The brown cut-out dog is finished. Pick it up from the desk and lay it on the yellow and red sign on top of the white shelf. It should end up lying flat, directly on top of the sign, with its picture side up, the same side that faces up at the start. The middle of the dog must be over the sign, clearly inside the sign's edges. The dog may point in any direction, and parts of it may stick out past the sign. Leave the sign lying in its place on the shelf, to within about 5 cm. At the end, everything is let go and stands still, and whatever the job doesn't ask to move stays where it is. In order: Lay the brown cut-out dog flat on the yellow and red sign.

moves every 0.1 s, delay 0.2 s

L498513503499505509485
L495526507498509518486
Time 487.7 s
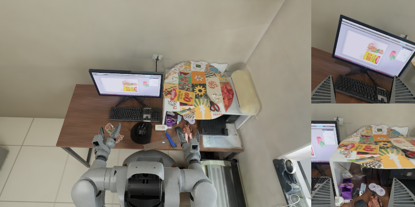C558 R561773367496536593600504503119e540729206 L435764371504537593596472507119e444731208

L496532511498513524476e443514510
L496533512499514526483e439512513
L496535512499515527475
L496536511498515526483
L496535511498514526475
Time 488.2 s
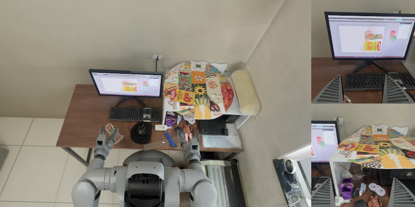C558 R561773367496536593600504503119e540729206 L432780375506542590598512487075e425735214

L495535512498514526483
L496535512498514526475
L496536512498515527483
L495536512498515527475
L494535512498514526483
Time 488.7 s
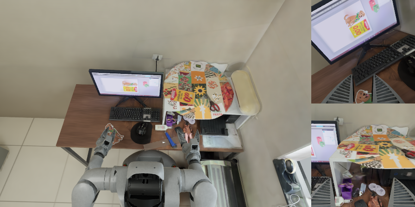C558 R561773367496536593600504503119e540729206 L430799380506549587576554464030e405739226

L494535512498514526479
L492536511498514527488
L491536512498513527500
L490535512498513527500
L489534513498513527500
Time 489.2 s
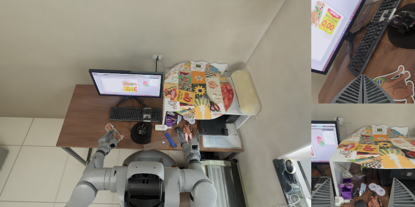C558 R561773367496536593600504503119e540729206 L428819385503555584532579447000e392741242

L489534513498513526500
L490527513499508517500
L490521512500504508500
L494510507501501503500
L498502504
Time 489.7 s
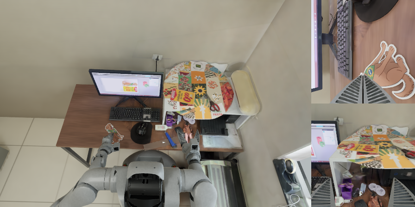C558 R561773367496536593600504503119e540729206 L425836389499557582494582443000e387743256

hold
hold
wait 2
L500502500
L500504500
L501505500
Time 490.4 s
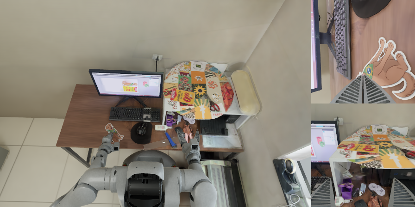C558 R561773367496536593600504503119e540729206 L425837390498556583493582444000e388745258

L501505500
L501505501
L501505501
L501505501
L501505500
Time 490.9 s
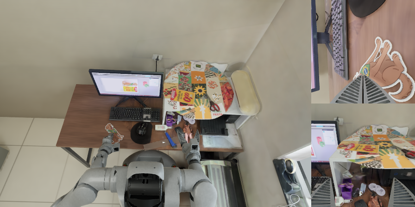C558 R561773367496536593600504503119e540729206 L425840390498556583493582444000e389746258

L501505500
L501505500
L500505501
L500505501
L501504500
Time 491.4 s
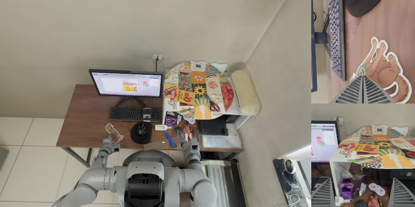C558 R561773367496536593600504503119e540729206 L425843390498556583493582444000e389747259

L501504500
L501504500
L501504501
L501504501
L501503501
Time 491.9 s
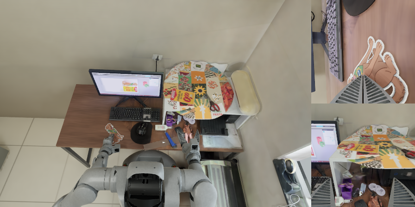C558 R561773367496536593600504503119e540729206 L425845389498556583493582444000e390748260

L501503500
L501504500
L501505500
L500500500
L500500500500500500500
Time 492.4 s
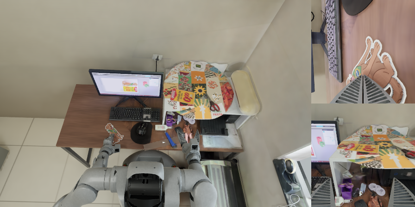C558 R561773367496536593600504503119e540729206 L425846390498555583493583445000e391749260

hold
hold
hold
hold
hold
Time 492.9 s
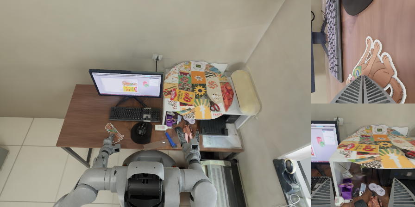C558 R561773367496536593600504503119e540729206 L425846390498555583493583445000e391749260

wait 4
L500502495
L500502491
L500503482
L500502474
L499503468
L498503466
L498503466
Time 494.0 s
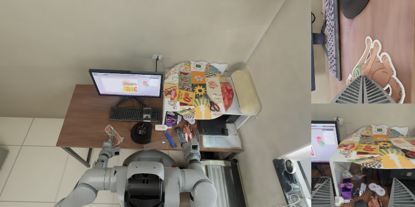C558 R561773367496536593600504503119e540729206 L425846382498555584493584445000e390746255

L499503467
L499503472
L498503477
L498496486
L498488493
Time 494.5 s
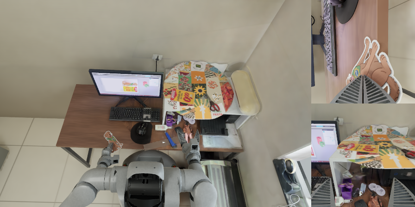C558 R561773367496536593600504503119e540729206 L425846369498555584493584445000e390741247

L499483488504500500500
L501485480508500500500
L503492469511500500500
L503495464513500499500
L501500474508500499500
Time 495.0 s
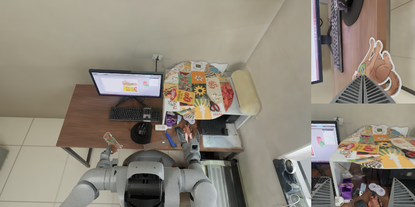C558 R561773367496536593600504503119e540729206 L425839361498545589493589455000e390738241

L500503478507500500514
L501500480509500500507
L501503480508500500500
L501501486507500500500
L501500490507500499520
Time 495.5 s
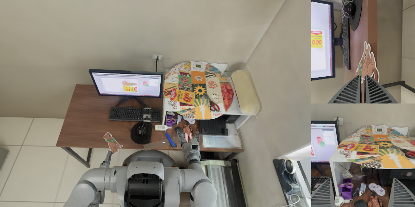C558 R561773367496536593600504503119e540729206 L426840348499531595494595469005e395740236

L500500492507500499521
L500502494506499500512
L500501496506499500500
L500500497505500500500
L500500498504500500500
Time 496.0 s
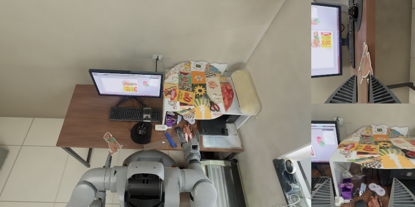C558 R561773367496536593600504503119e540729206 L426841343499520598495598480024e400745237

L500501498505500500522e512510501
L500503498506500500522e516515505
L500506498505499499511
L500503501
L500499503
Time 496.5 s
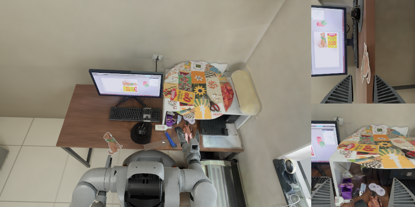C558 R561773367496536593600504503119e540729206 L426843340499513599495599487044e405750239

L500499502
L500501501
L500500500
L500500500
hold
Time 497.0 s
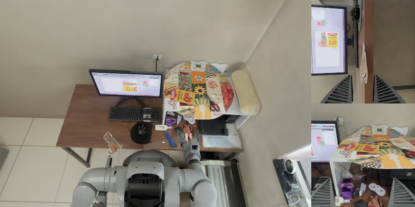C558 R561773367496536593600504503119e540729206 L426844341499512599495599488044e406752241

hold
L500498501
L500498501
hold
hold
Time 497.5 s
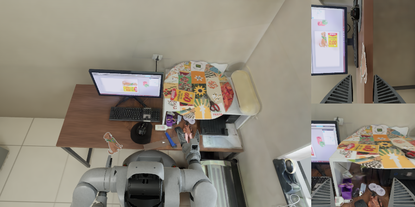C558 R561773367496536593600504503119e540729206 L426845341499512599495599488044e407753242

hold
L500500509
L500500517
L501500522
L500500523
L498499521500500501495e503503502
L498499519500500501495e504503501
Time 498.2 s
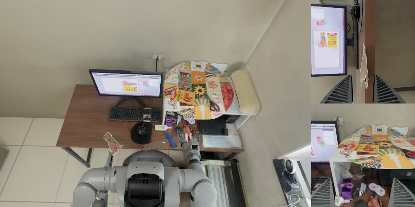C558 R561773367496536593600504503119e540729206 L427845348499512599496599488044e407754243

L501500509500500499460
L500500504500500499460
L499500501500500500482
hold
hold
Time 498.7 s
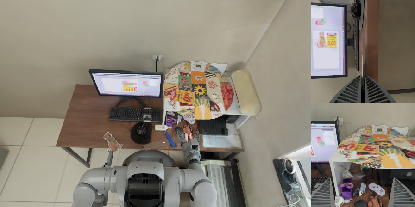C558 R561773367496536593600504503119e540729206 L427844353500511599495599489002e408755244

L498501500
L499494501
L500488502
L503480505
L505475509
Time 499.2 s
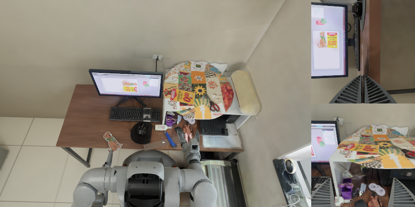C558 R561773367496536593600504503119e540729206 L427842354500511599495599489002e407754242

L508473514
L511473517e502492486
L511477518e504495489
L511481516
L506489509
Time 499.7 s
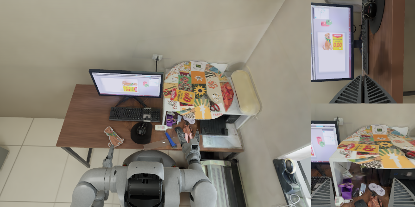C558 R561773367496536593600504503119e540729206 L432830362500512599495599488002e405749237

L501495503
hold
hold
L503487502
L507473505
L516460508500502500498
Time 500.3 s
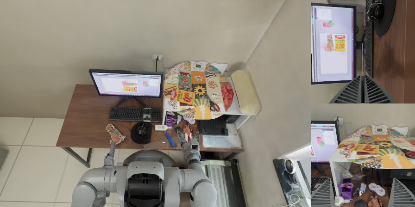C558 R561773367496536593600504503119e540729206 L434826365500512599495599488002e405747235

L521454509499505500498
L529449512499508501498
L536447514499509501498
L541449516499509500498
L544451517499509500498
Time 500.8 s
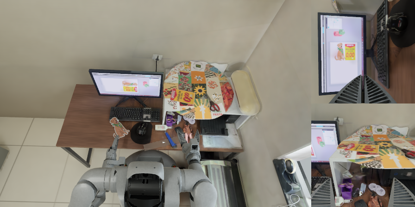C558 R561773367496536593600504503119e540729206 L446803371509514599493599487002e401741231

L547454519499509501498
L550457520500510500498
L551458522500509500498
L554460523500510500498
L555461525501509500498
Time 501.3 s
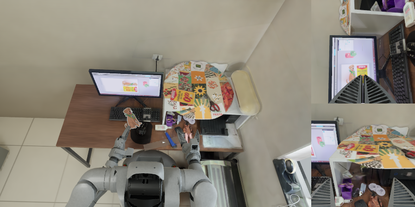C558 R561773367496536593600504503119e540729206 L470782379525518595490598485002e398742236

L557463527501509501498
L556466529501509500498
L556467531501509500498
L557471532501509500498
L557473533501509500498
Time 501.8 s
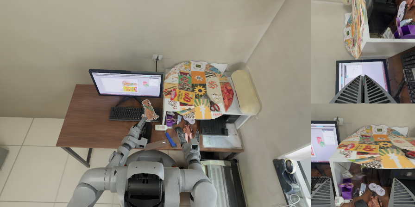C558 R561773367496536593600504503119e540729206 L499768390540521589486598483002e404756255

L557479535501509500498
L558482536501509499498
L559489537501509499498
L558494537500509500498
L553502537500507500498
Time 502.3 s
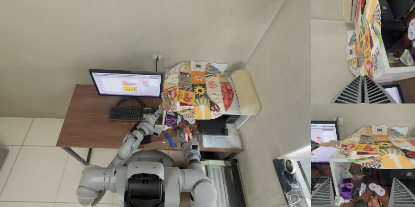C558 R561773367496536593600504503119e540729206 L529762405554522581483597485002e419767283

L549505538501504499498
L540510532
L531511527
L520510520
L513507515
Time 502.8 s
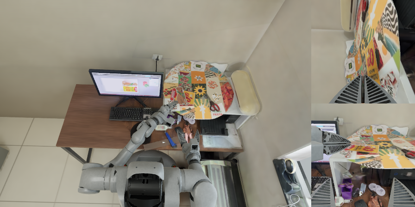C558 R561773367496536593600504503119e540729206 L551768421559522577482597486002e433767303

L507503508
L503499503
L501498501
L501498500
hold
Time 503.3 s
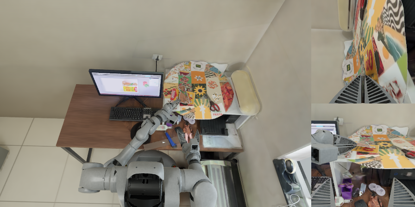C558 R561773367496536593600504503119e540729206 L554770425559522578483598486002e437766308

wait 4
L502502502
L504505503500501500498
L503506503499501501514
L502505501498501501510
L503500501497501502528
L504496502496500503522
L504490503496500502535
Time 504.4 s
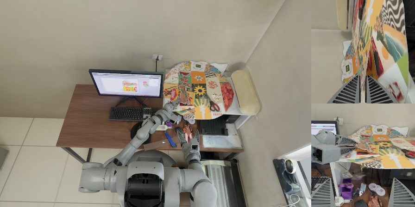C558 R561773367496536593600504503119e540729206 L555772427559525577480597484026e438765311

L504488503496500502525
L501489501496500502533
L499489499497500502524
L493492492498500501525
L489493487499500500515
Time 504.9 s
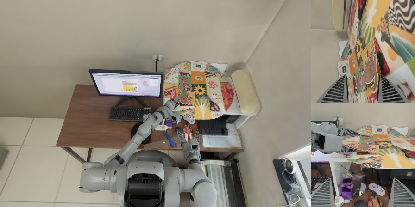C558 R561773367496536593600504503119e540729206 L556768427558532575475594478074e440764313

L482498479499500500508
L477498473500500499500
L475494469502501497500
L475491466504501496500
L479486470505501496500
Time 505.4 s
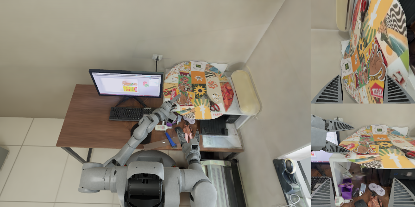C558 R561773367496536593600504503119e540729206 L547762417558529576478595480089e434766306

L483484475504501496500
L491491485
L498501493
L501503497
L501502498
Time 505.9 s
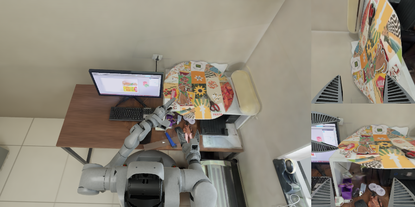C558 R561773367496536593600504503119e540729206 L540756408560521577483598486089e425768295

L501502498
L501502498
hold
hold
hold
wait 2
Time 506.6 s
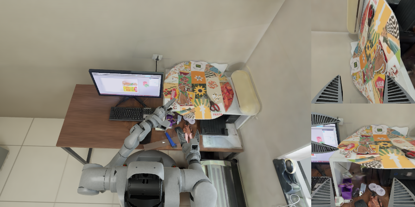C558 R561773367496536593600504503119e540729206 L540756408560522577483598486089e425768294

hold
hold
hold
hold
hold
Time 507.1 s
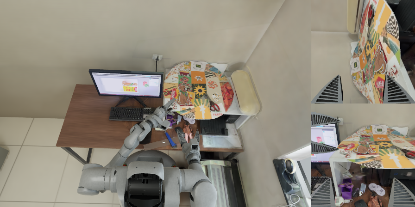C558 R561773367496536593600504503119e540729206 L540756408560522577483598486089e425768294

hold
hold
hold
hold
hold
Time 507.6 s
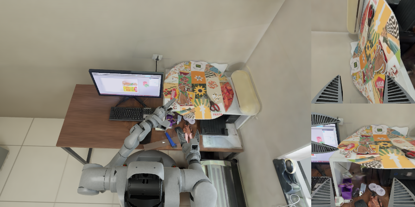C558 R561773367496536593600504503119e540729206 L540756408560522577483598486089e425768294

done
